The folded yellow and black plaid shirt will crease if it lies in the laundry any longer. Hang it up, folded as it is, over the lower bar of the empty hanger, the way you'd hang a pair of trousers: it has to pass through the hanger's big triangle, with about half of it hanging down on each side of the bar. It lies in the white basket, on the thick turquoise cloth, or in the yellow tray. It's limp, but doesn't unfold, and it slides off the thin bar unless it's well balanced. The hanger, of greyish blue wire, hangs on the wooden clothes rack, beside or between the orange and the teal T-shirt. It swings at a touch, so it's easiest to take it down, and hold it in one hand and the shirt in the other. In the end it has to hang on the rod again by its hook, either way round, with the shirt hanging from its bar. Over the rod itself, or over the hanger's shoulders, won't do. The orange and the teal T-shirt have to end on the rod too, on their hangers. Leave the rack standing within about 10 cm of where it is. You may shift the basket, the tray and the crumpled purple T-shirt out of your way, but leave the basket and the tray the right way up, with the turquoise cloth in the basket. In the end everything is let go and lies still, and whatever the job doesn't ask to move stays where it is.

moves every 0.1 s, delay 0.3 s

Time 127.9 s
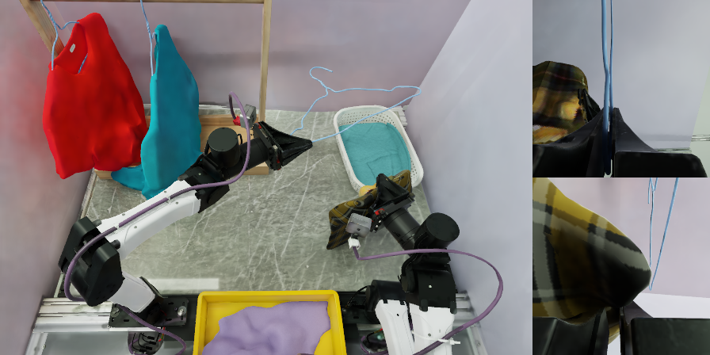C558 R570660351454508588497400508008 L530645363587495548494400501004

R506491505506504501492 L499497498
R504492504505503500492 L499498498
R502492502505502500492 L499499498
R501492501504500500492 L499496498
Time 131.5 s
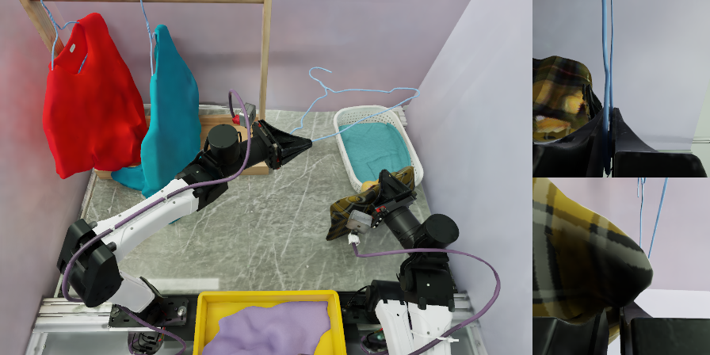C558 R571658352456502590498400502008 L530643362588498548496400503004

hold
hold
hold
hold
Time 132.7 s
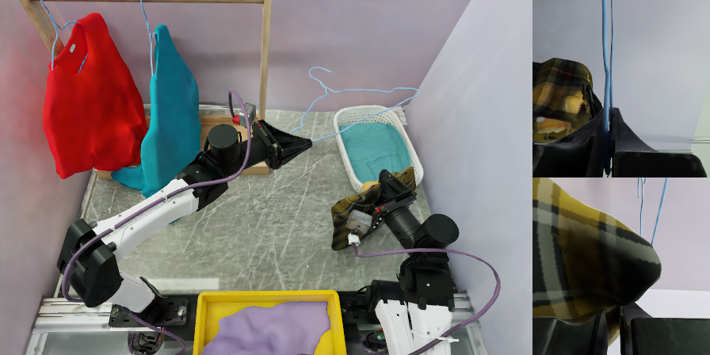C558 R571658352456502590498400502008 L530643362588498548496400503004

hold
hold
hold
hold
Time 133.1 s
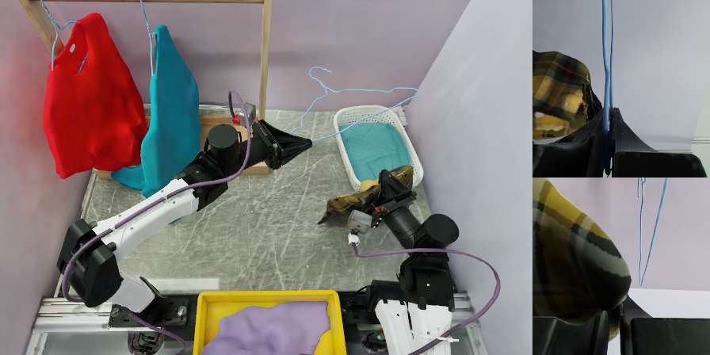C558 R571658352456502590498400502008 L530644362588498548496400503004

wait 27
R500493500 L500506501
R500488500499500499492 L500511501
R500473500 L501524502499500499498
R500458500498500498492 L502537502
R499461499 L502534503
R499461498 L502533503498499498498
R499465498497499498492 L501528502500499496498
R500461498496500498492 L500530501500499495498
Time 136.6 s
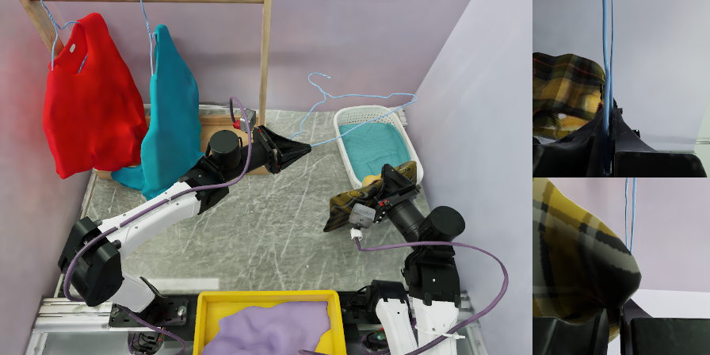C558 R571648353456504590498400503008 L530653363588501548498400505004

R500454499497499497492 L501536503500499496498
R499456498496499497492 L501537503499498496498
R500460498496499497492 L500534503500498495498
R499460498495499498492 L499532502500498494498
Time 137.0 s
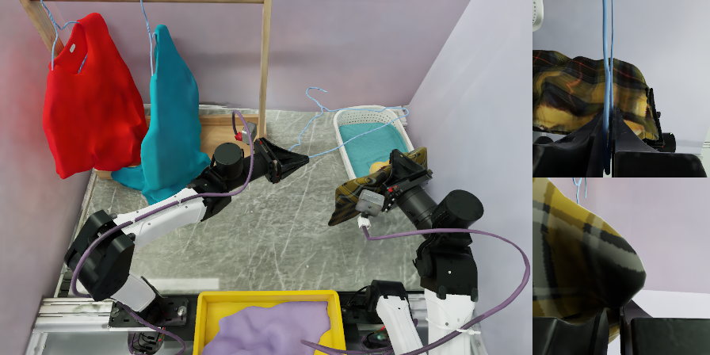C558 R571636354456505590497400504008 L531664364587501549498400506004

R499461498495499498492 L500531502501499494498
R498462497495498498492 L500530501501499494498
R497462499495498497492 L501529498500499494498
R496464501494498497492 L502529495499499493498
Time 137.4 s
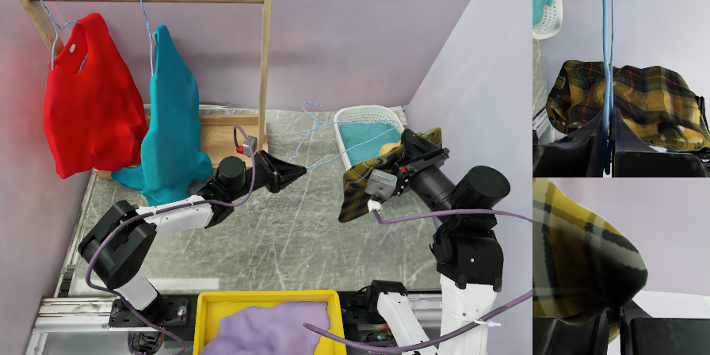C558 R572621354456508590496400506008 L531678365587502550497400509004

R496476500494498498492 L502517494499499493498
R494486505494499498492 L504512490498499492498
R492495508493499498492 L505506486496499491498
R489495512495499498492 L508502481494499490498
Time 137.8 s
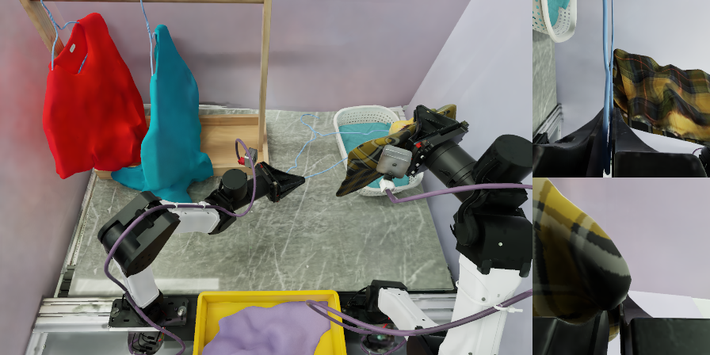C558 R572605356456509589494400507008 L533690366586502551496401511004

R490493516498501498492 L510504477491499491498
R490498522498502498492 L509502479491498492498
R489498526498502498492 L507501482491498492498
R490494528499503498492 L503501489493497493498
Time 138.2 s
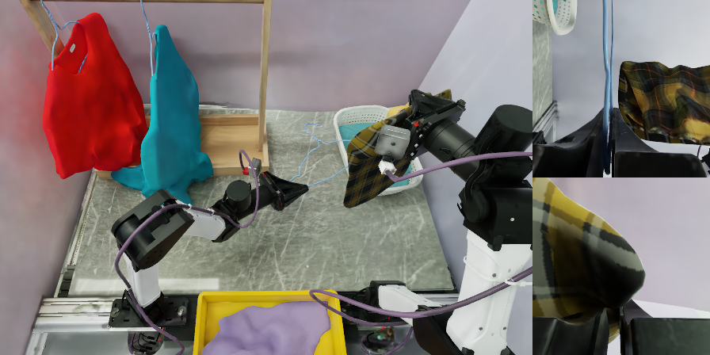C558 R568604361453515587493401513008 L536693361586499550490402516004

R491491526500503499492 L500503493494497495498
R494491516501503500492 L497502496495498496498
R495490512502502500492 L496501498497498497498
R496489508502502500492 L496501498498499498498
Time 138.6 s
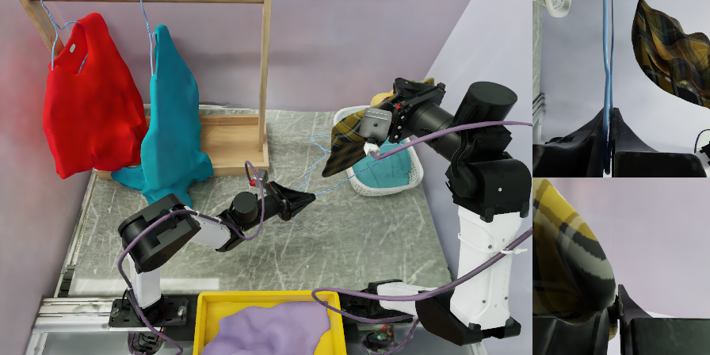C558 R563606371453520586490402518008 L539693356586498551485404522004

R494487509503501501492 L497502498
R495490506 L497503497
R496493505 L497503497
R497491504 L498502497
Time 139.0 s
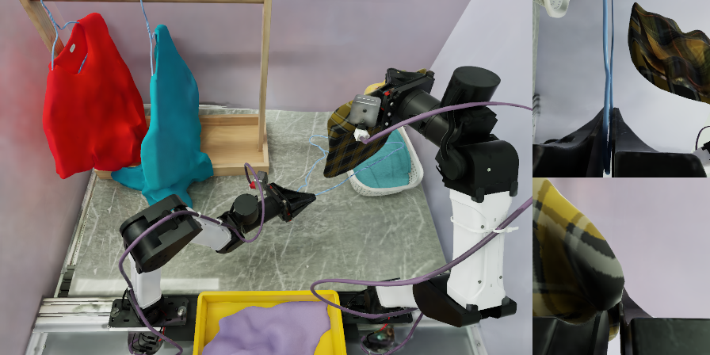C558 R561605377454521586489402518008 L539693356585497552483404523004

R496489505 L499501498
R495489505
R495488505
R495488504503500501492
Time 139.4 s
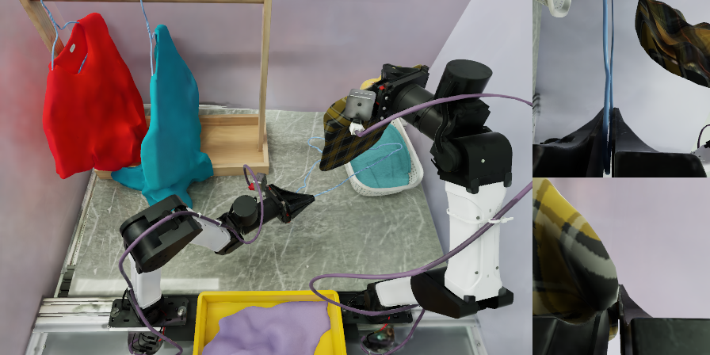C558 R560606379455522586489403519008 L538693355585497552482404524004

R497486501503500501492
R498487498503500501492
R499490496
R499494495
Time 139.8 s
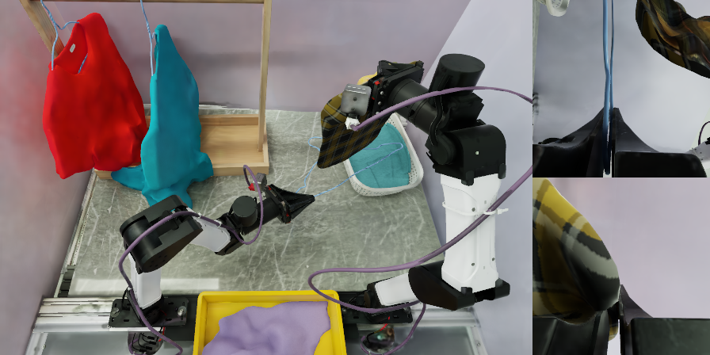C558 R558605382455522586489403519008 L538693355585497552482405524004

R499494495
R499494495
R500494495
R500496497
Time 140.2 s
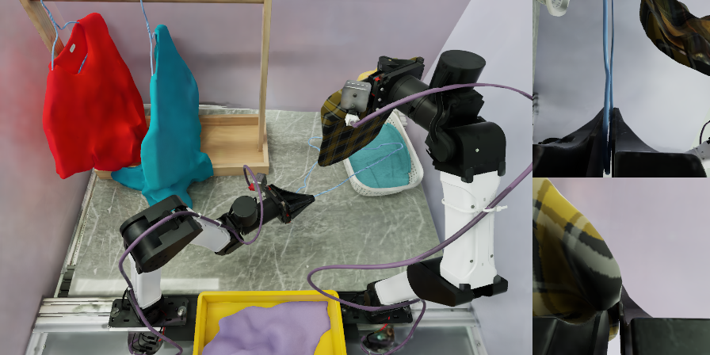C558 R558604382455522586489402518008 L538693355585497552482405524004

hold
hold
hold
hold
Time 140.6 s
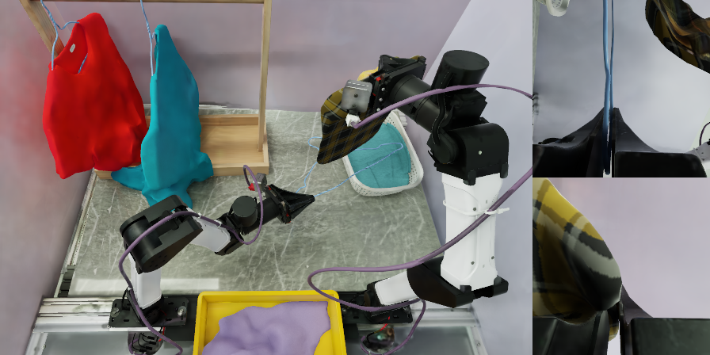C558 R558603381454520587489402517008 L538693355585497552482405524004

hold
hold
hold
hold
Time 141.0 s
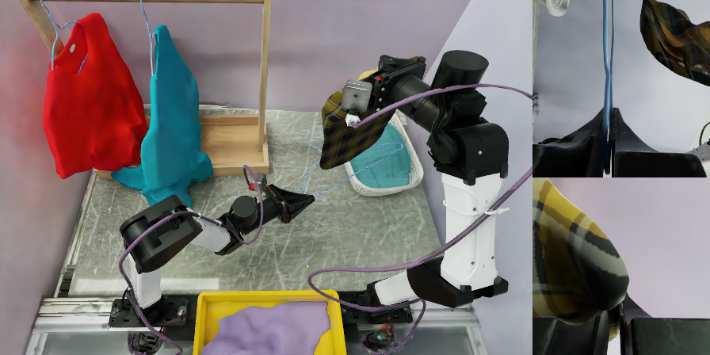C558 R558603381455520587489402517008 L538693355585497552482405524004

hold
hold
hold
hold
